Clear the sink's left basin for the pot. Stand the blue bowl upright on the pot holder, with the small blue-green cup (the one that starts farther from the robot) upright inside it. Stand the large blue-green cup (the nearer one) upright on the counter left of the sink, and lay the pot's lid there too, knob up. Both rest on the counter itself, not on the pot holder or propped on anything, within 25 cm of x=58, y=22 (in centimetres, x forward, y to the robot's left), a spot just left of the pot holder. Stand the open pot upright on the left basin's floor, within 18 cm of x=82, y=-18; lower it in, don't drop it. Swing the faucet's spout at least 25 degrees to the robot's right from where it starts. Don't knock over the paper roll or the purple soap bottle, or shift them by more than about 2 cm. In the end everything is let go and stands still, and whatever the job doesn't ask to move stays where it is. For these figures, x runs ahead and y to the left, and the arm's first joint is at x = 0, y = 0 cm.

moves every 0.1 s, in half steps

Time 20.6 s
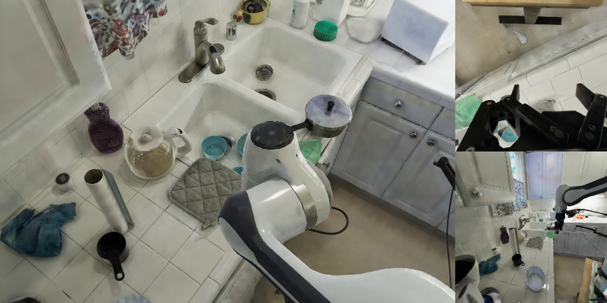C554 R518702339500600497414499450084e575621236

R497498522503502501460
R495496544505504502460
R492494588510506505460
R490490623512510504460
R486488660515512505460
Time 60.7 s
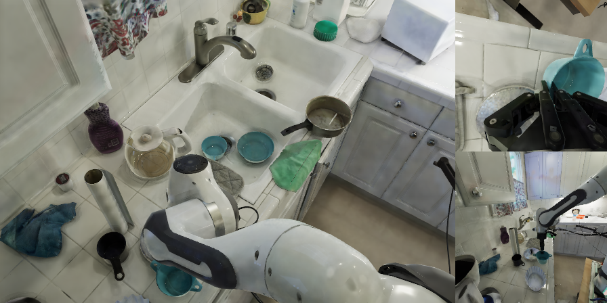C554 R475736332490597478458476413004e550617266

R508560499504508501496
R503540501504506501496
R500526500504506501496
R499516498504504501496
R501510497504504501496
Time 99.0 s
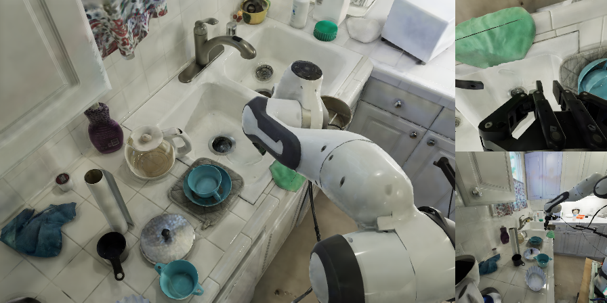C554 R532722414485598510426496432019e557623294

R647528636505446468500
R646526638505446466500
R647528636504450471500
R649532635503456473500
R638542626502466482500
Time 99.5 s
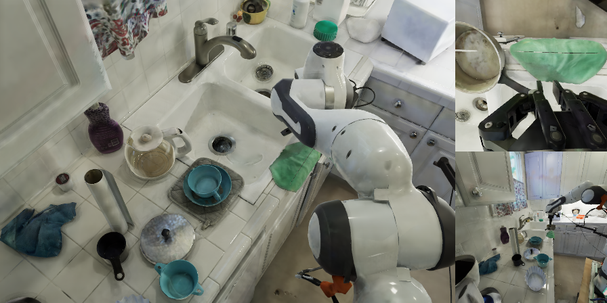C554 R563725433503599511448511416019e560632309

R629548619502472487500
R598548600500480494500
R571546583501486497500
R533534562500490500500
R506522547500490500500
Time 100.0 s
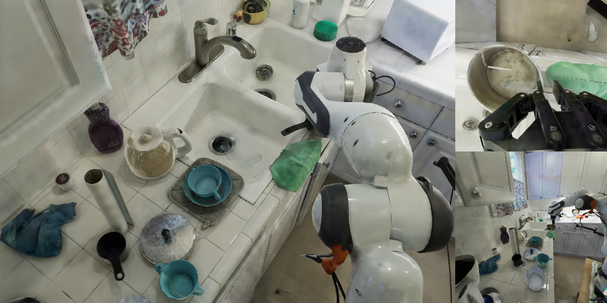C554 R582731445507599512454514412019e565642320

R491512533501490502500
R484508527501492502500
R485508523501492502500
R485512523501492502500
R486514520501494502500
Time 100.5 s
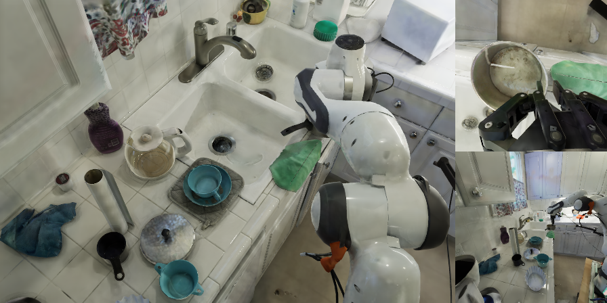C554 R581731447507599512456514411019e565644322

R488512515
R493508509
R495502504
R498496501
R499494496
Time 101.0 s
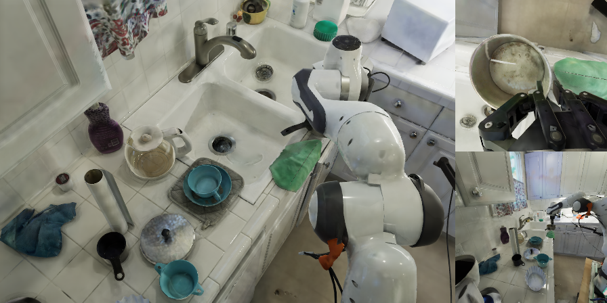C554 R580733449507599512457514411019e565646324

R501496496
R502498495
R504498492
R502498495
R502498493
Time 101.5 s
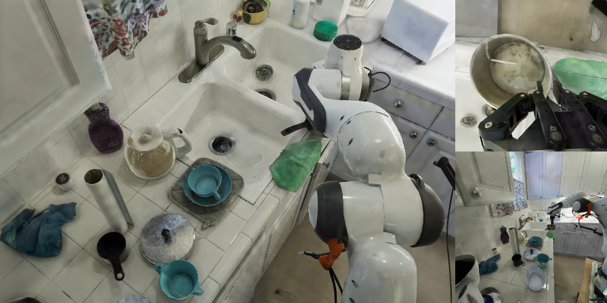C554 R580732449506599512457514411019e565646324

R500498494
R500498494
R501516496500500500519
R501536496500500500519
R501556496500500500517
R503570501502500499508
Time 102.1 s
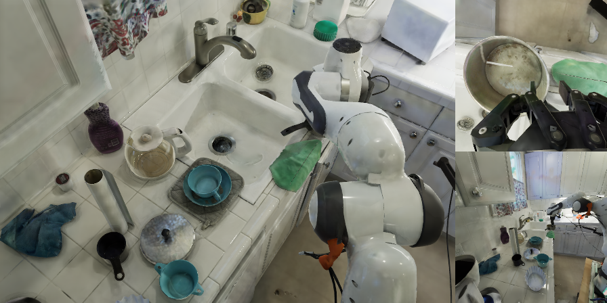C554 R580736447506599511457512411038e565646324

R503572508
R504572511
R502552512
R502532512
R500516513
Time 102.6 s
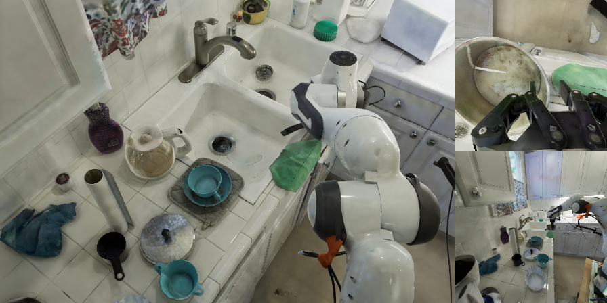C554 R580745447506599510457512410038e565648326

R500508513
R500506513
R502508510
R500508506
R501508504
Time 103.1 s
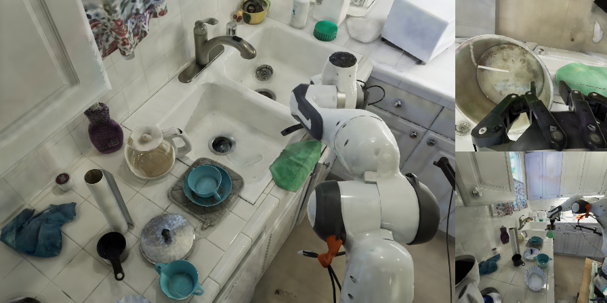C554 R580745448506599512457514411038e565649326

R501504502
hold
hold
hold
hold
R500498500500500500462
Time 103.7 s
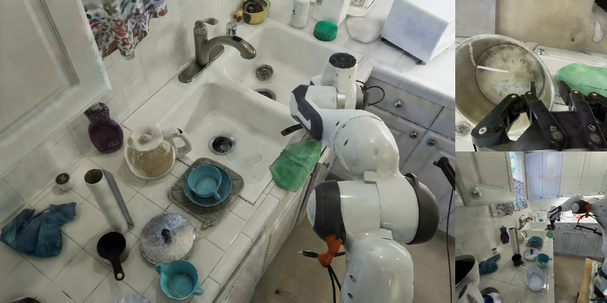C554 R580746449506599512457514411037e565649326

R500498500500500500462
R500498500500500500465
R500498500500500500474
R500498500500500500484
R500498500500500500493
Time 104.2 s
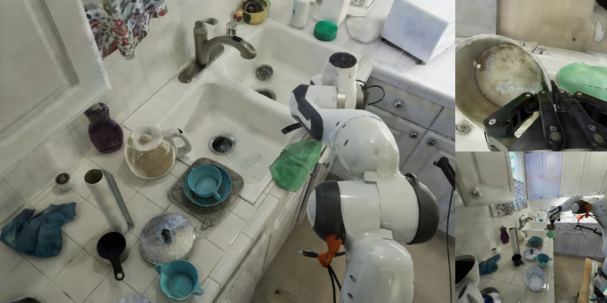C554 R581746449506599513457515411006e565649326

R499502496498500501494
R500502494498500501494
R498502494498500501494
R500502494
R500502494
R500502494
R500502494
R500502494
R500502494
R498502494
R498502494
R500502494
R500502494
R499502496
R499502496
R499502496
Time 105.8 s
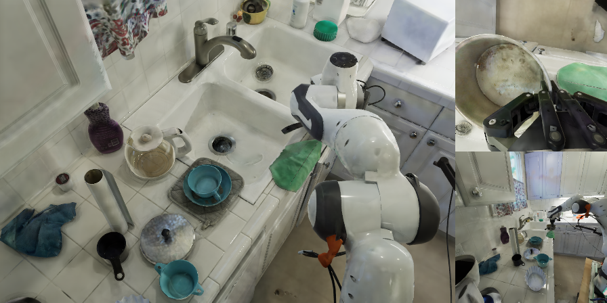C554 R581745449506599513457514411006e565649326

R499504498
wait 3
R498482494
R497460492
R482426492500494500494
R469396496502490499494
R435400513506476500494
R407412530510466498494
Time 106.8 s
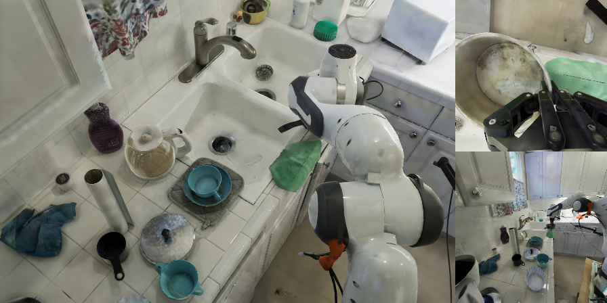C554 R575738445504600508462509408006e564646323

R409438537510466498494
R423458541509472497494
R459468539509482495495
R488470538511490494494
R506470540511494494495
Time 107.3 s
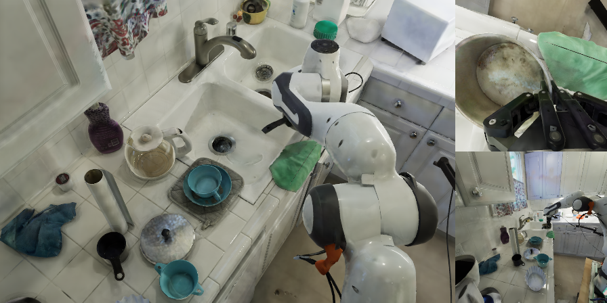C554 R562735445501600508475508404006e562644322

R511470541511496494494
R511470541511498494494
R511470541511498494495
R510472539511498494495
R509482531509498495494
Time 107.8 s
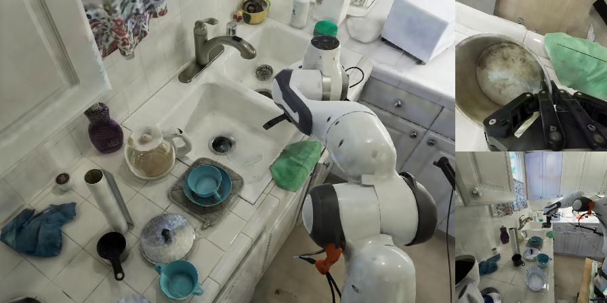C554 R563732448502599512476512404006e561645323

R505492519505500496494
R500500513
R498504505
R496504501
hold
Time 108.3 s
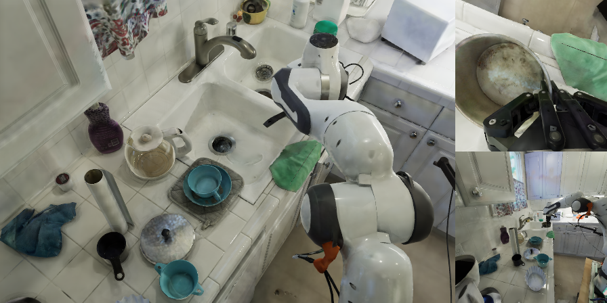C554 R563732450504599513477513404006e561646324

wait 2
R501498497
R501498496
R499498496
R499498496
R499498496
R499498496
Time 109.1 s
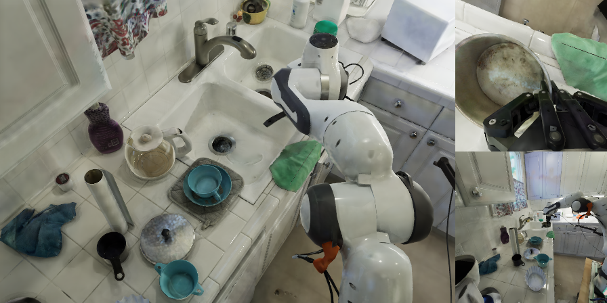C554 R563732451504599513476514404006e561646324

R480498497500488500495
R461498497500476500495
R425498498500452500495
R397498497501434502495
R373498497501418502495
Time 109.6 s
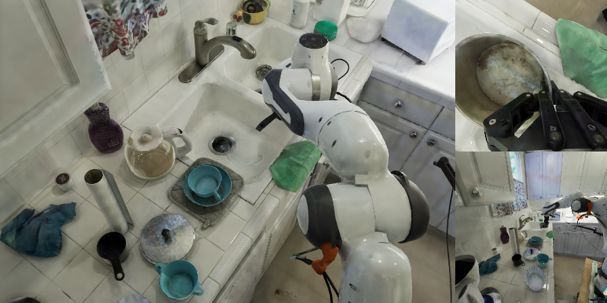C554 R553731451501599514497514401006e559646324

R363500499500410500495
R360500500500404500495
R359502505500402500495
R360508508498402501495
R361514510496402501495
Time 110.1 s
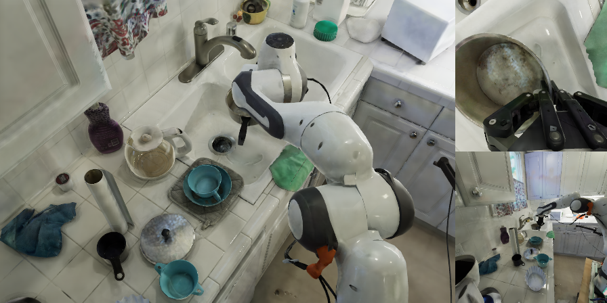C554 R526731450494599513552514416006e555648325

R378562517496414501495
R395608521496426501495
R435658526496452501495
R465690528497472503495
R485704533499486504495
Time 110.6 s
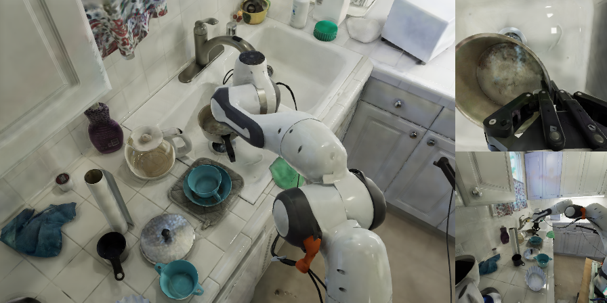C554 R510752450491599508578512438006e550661333

R495704532501490504495
R496690531501494504495
R496678529501494504495
R493644528503496503495
R493616528503496503495
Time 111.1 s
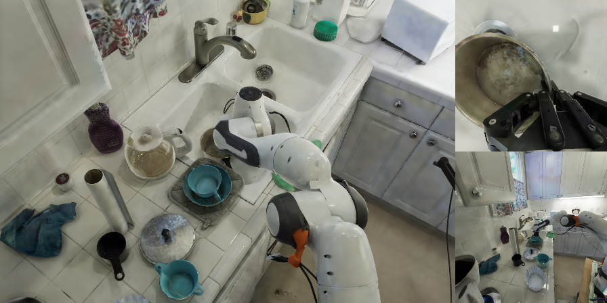C554 R510786452490599507579512439006e549680339

R493582526
R494558524
R497532520
R498516518
R499506515
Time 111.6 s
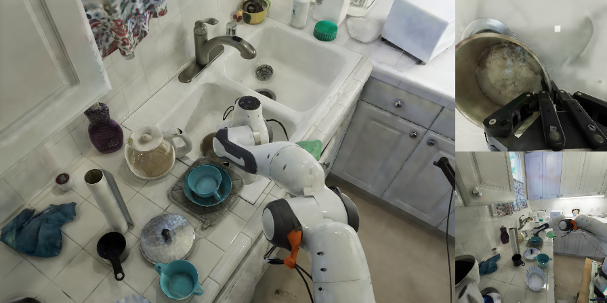C554 R509795454489599508578513439006e547689341

R500506511
R501506508
R500508506
R500508506
R499506503
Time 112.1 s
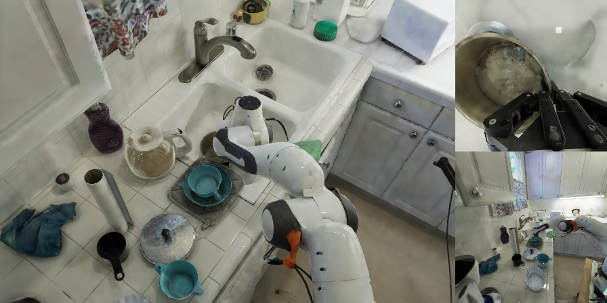C554 R509795455489599509579514441006e547691341

hold
R499502496
R500502494
R500502494
R500502494
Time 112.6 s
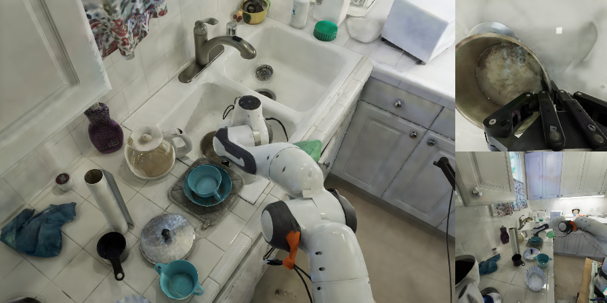C554 R509796456489599509580514441006e547692341

R500502494
R501502496
R501502496
R501502496
R501502496
hold
R501502497500500500525
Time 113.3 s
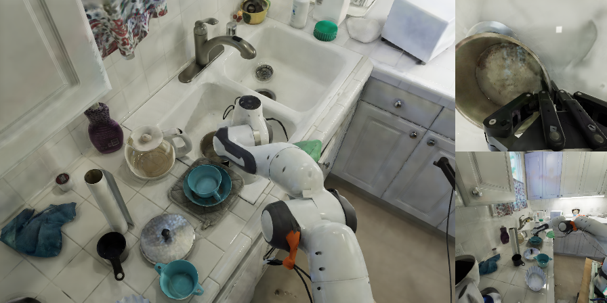C554 R509796455489599508579514441006e547692341

R501502497500500500525
R499502498500500500523
R500498500500500500514
R498496501500500500505
R498496501
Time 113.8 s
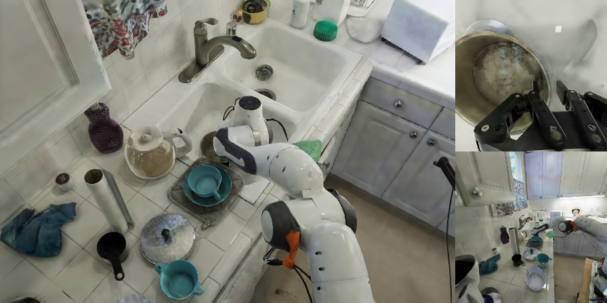C554 R509796455489599508579514441030e547692341

R498496501
R499496503
R501496502
R501496502
R501496502
R501496502
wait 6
R503480497500500500540
R505458496500500500540
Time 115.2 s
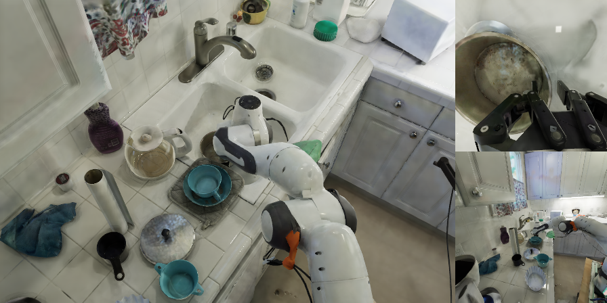C554 R509795455489599508579514441037e547691341

R507416491500500500540
R511382483500500500540
R512350474498500501534
R513330465496500499524
R512322457496500499515
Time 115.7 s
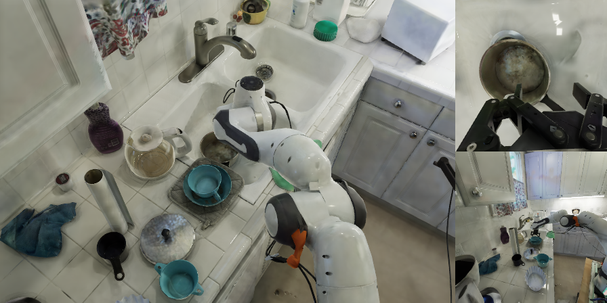C554 R510772457489599510580515441081e548678339

R507322455496500499507
R504342454
R503362456
R503400461
R504430469
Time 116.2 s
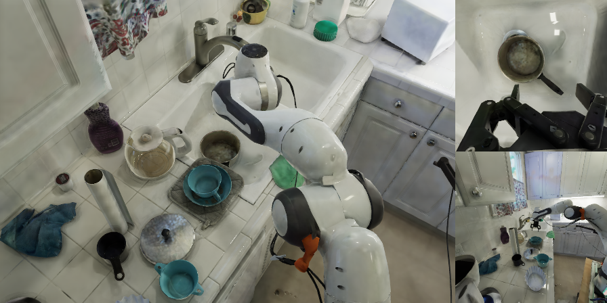C554 R510743453490599509580514442084e550661333

R504468475
R501492480
R501506485
R502508487
R500506487
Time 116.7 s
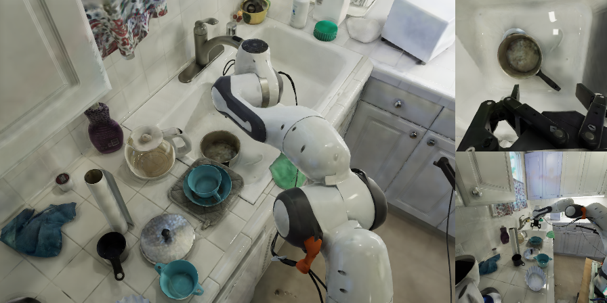C554 R510740452490599508580513442084e550658331

R500504489
R501502491
R501498496
hold
hold
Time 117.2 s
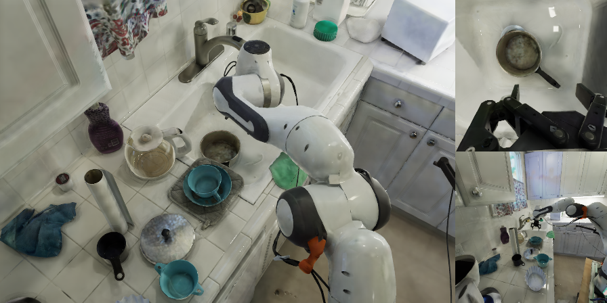C554 R510740450488599507579514441084e551657331

R501500504
R501502504
R504504505
R504502505
R504502505
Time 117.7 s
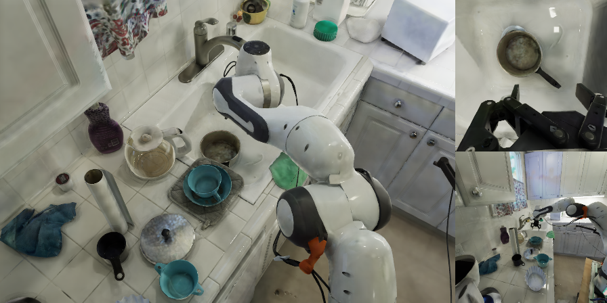C554 R510740450489599508579514441084e551657331

R503502503
hold
hold
hold
hold
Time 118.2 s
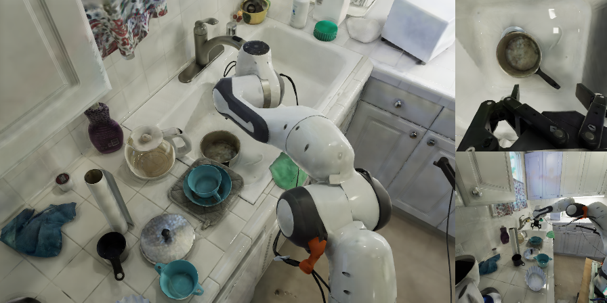C554 R511740450489599508580514441084e551657331

hold
hold
hold
hold
hold
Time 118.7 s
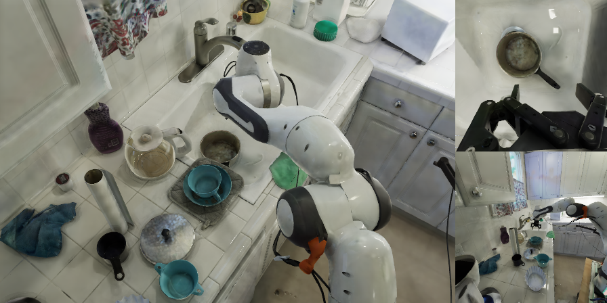C554 R511740450489599508580514441084e551657331

hold
hold
hold
hold
hold
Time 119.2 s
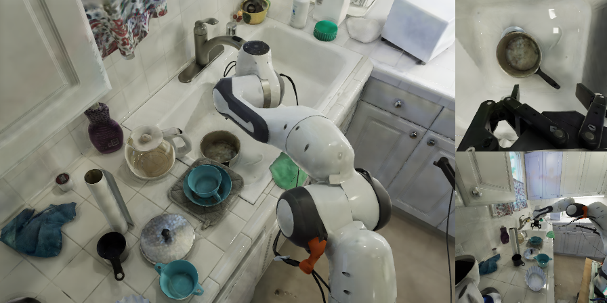C554 R511740450489599508580514441084e551657331

done
